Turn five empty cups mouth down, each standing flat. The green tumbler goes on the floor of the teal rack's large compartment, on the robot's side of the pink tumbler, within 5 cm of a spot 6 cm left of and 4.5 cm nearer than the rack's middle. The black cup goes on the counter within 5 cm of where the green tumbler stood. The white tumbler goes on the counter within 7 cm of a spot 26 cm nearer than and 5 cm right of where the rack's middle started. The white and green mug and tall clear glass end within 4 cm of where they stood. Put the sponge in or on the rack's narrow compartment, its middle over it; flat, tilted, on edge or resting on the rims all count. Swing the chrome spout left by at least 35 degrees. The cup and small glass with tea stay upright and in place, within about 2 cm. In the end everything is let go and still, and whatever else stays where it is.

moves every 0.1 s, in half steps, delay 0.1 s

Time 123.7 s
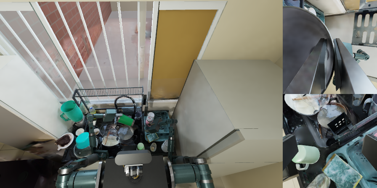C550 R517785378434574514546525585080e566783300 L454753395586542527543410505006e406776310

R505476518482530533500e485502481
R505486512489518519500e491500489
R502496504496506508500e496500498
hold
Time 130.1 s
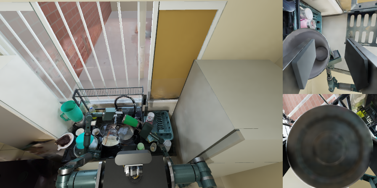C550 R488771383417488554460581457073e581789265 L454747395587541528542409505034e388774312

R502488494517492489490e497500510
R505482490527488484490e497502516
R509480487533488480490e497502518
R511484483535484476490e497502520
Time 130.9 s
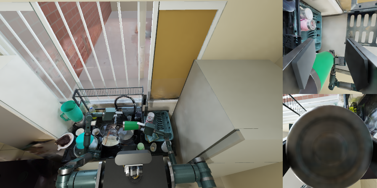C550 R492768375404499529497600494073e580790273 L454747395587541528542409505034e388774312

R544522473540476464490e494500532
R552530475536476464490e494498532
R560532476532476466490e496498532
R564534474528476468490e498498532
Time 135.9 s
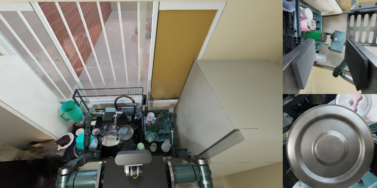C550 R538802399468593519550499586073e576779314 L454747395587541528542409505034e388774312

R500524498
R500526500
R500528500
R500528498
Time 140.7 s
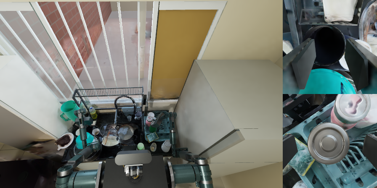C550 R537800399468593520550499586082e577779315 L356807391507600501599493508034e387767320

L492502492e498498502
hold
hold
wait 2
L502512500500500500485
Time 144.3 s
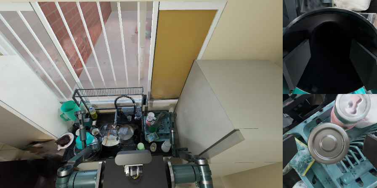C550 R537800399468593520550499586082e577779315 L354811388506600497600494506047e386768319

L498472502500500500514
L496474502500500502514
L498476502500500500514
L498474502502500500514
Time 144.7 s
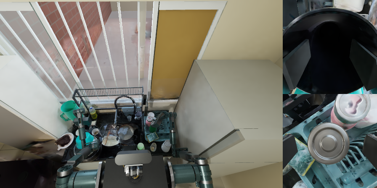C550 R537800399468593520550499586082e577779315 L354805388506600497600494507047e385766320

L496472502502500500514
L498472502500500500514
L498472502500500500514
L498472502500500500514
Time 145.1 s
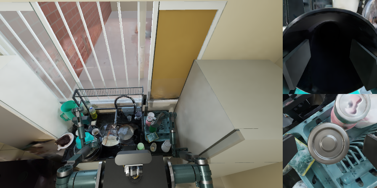C550 R537800399468593520550499586082e577779315 L353799389506600497600494506047e385764322

L498478502500500500514
L498476502500500500514
L498474500500500500514
L498472502502500500514
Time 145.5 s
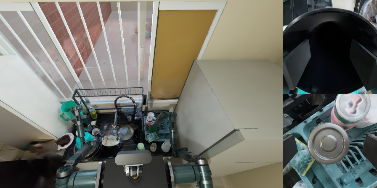C550 R537800399468593520550499586082e577779315 L353794389506600497600494507047e384762324

L498472502502500500514
L498472502500500500514
L498472502500500500514
L498476502500500500514
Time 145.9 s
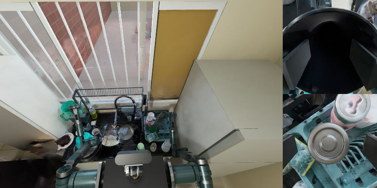C550 R537800399468593520550499586082e577779315 L352788389506600498600494507047e383760326

L498490502500500500514
L498498502500500502514
L500500500500500500514
L500500500500500500514
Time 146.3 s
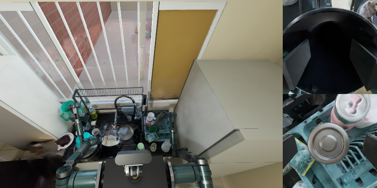C550 R537800399468593520550499586082e577779315 L352785389506600497600495506047e383758327

L500500500500500500514
L506498502500500500514e500500500
L525494512500502498514e500498502
L551490523500504496514e500496506
L574486529500506494514e502492508
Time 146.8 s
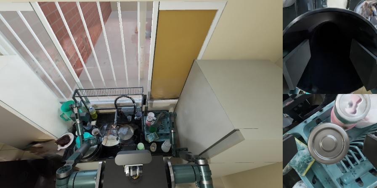C550 R537800399468593520550499586082e577779315 L356785391507600498600493505047e383758328

L595484526498508492514e501490510
L609482521494510492514e501488512
L624484509490512493514e501486514
L630488496486514493514e503484514
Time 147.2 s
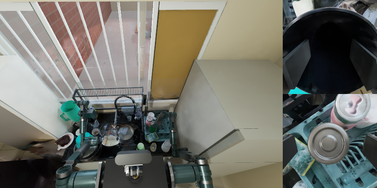C550 R537800399468593520550499586082e577779315 L378781396513599494599487500047e383756330

L629492480482514495514e505484516
L627494462478512499514e505484514
L617498447476512503514e505484514
L602500438476512507514e507484514
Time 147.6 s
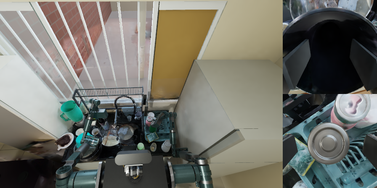C550 R537800399468593520550499586082e577779315 L407780389515596477598483493047e383753333

L586502433473510508514e507486512
L570502432475510509514e507486512
L552502437479508511514e508490508
L537504446481506511514e508492506
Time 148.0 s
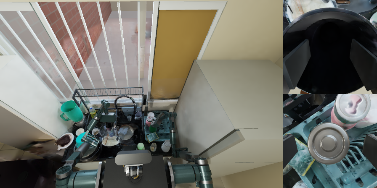C550 R537800399468593520550499586082e577779315 L425780375508590458598487489047e385750336

L526502460487506509514e506494506
L513500477494502506514e502496504
L504500492498500502514e500498500
L500500498500500500514
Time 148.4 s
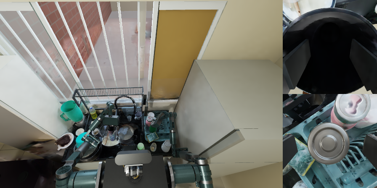C550 R537800399468593520550499586082e577779315 L430781367501587451599491487047e386749337

L500500500500500500514
L500500500500500500514
L500500500500500500514
R492500502502496504500e502502496 L500500500500500500514
R464502504511486511500e505508488 L500500500500500500514
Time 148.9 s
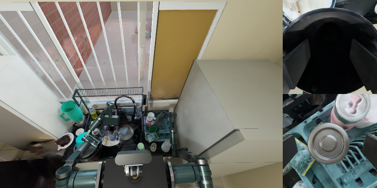C550 R537800399467592520550499587082e577779314 L430781367501587451599491487047e386749337

R432502506521474519500e509514477 L500500500500500500514
R410498501524468530500e514518469 L500500500500500500514
R404492494526470534500e514518465 L500500500500500500514
R409486488528474534500e514518461 L500500500500500500514
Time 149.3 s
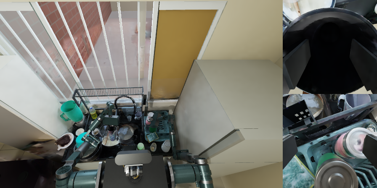C550 R520798400446580526533492594082e579781310 L430781367501587451599491487047e386749337

R421480487524480532500e514516465 L500500500500500500514
R443482489517486525500e512512475 L500500500500500500514
R468490492511492517500e507506482 L500500500500500500514
R490498497504498506500e502504492 L500500500500500500514
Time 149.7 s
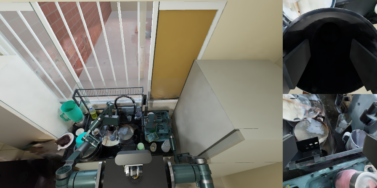C550 R505794398427562529522481596082e582784303 L430781367501587451599491487048e386749337

L500500500500500500514
L500500500500500500514
L500500500500500500514
L500500500500500500514
R483500491498498504500e498500496 L500500500500500500514
R434500468493494518500e489502485 L500500500500500500514
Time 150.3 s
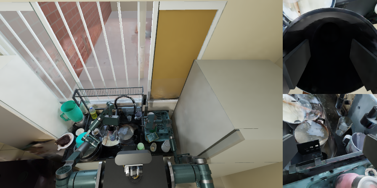C550 R503794398425560529522481596082e581785301 L430781367501587451599491487048e386749337

R382498437484492535500e480506471 L500500500500500500514
R347492409471490546500e472506460 L500500500500500500514
R336488394463492552500e469506456 L500500500500500500514
R342484390457498552500e469504452 L500500500500500500514
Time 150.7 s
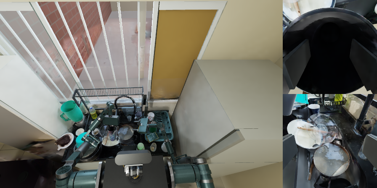C550 R476792383409539517519503598082e577786296 L430781367501587451599491487048e386749337

R362488396453500545500e469502452 L500500500500500500514
R389494411454502537500e472500460 L500500500500500500514
R420500433462502526500e480500469 L500500500500500500514
R454504457477500513500e487500481 L500500500500500500514
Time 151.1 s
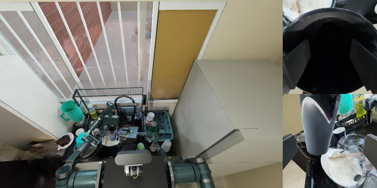C550 R449789363401512510514540590082e572786287 L430781367501587451599491487048e386749337

R483502483492500504500e494500492 L500500500500500500514
L500500500500500500514
L500500500500500500514
L500500500500500500514
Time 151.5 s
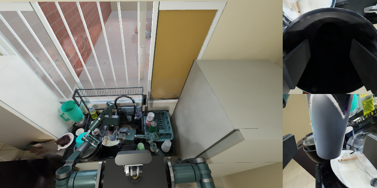C550 R445789359401509509512547587082e570786285 L430781367501587451599491487048e386749337

L500500500500500500514
R494500502 L508500498500500500514
R488500501 L514500499500500500514
R488500499 L516500499500500500514
R490500501e511500517 L514500499500500500514
R490500501e515500521 L514500499500500500514
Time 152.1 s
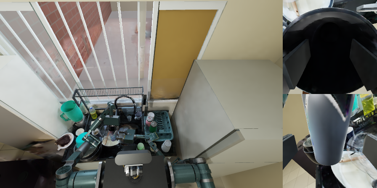C550 R443789359401508509512548587082e569786286 L432780367501587450599491486048e387749337

R492502498 L512500499500500500514
R492500500 L510500501500500500514
R490500501 L510500501500500500514
R490500501e509498517 L508498498500500500514
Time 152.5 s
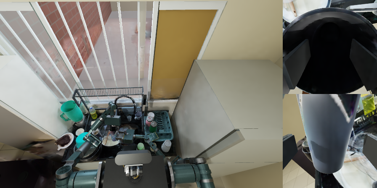C550 R441790360401509509512548587082e570786288 L435781367501587450599491486048e389749337

R492500502e513500519 L508498498500500500514
R494502500 L508500500500500500514
R494500500 L506500500500500500514e496492506
R494500500 L504500498500500500514e494490506
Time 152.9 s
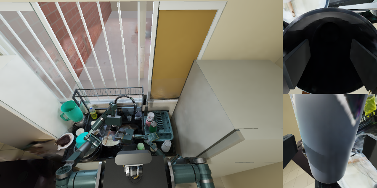C550 R439790360401509509512548587082e571785291 L437780366501587450599491486048e390748337

R494500500 L502500498500500502514
R496500502e513498517 L504500500500500500514
R496500502e515498519 L506498500500500500514
R496502498 L504498500500500500514
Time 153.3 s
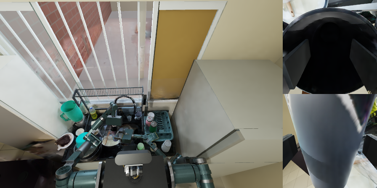C550 R438789360401508509512548587082e571785292 L437780366501587450599491487048e390747338

R496502500 L504500500500500500514
R496502500 L506500500500500500514
R494500500 L506500498500500500514
R494498502e509498515 L504500498500500500514
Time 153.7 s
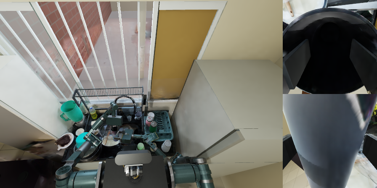C550 R437790360401509509512548587082e572785294 L438780366501587450599491487048e390747338

Re513498517 L502500500500500500514e492492506
R498502498 L502500500500500500514e492490506
R496502500 L502498500500500500514
L504498500500500500514
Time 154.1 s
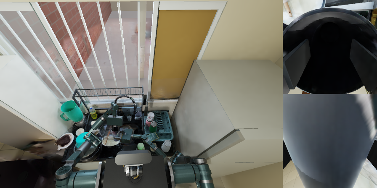C550 R437790360401509509512547587082e572784295 L439780366501587450599491486048e390746339

R500500500500500500460 L502500500500500500514
R500500500500500500460 L502500500500500500514
R500500500500500500460 L502500500500500500514
R500500500500500500460 L500500498500500500514
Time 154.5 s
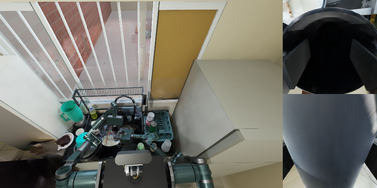C550 R436790360401509509512547587069e572784296 L439780366501587450599491486048e390746339

R500500500500500500460 L500500498500500500514
L502500500500500500496
hold
hold
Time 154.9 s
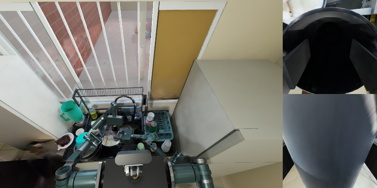C550 R436790360401509509512547587069e572784296 L439780366501587450599491486046e390746339

hold
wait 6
L500492506
L499484510
L499480512
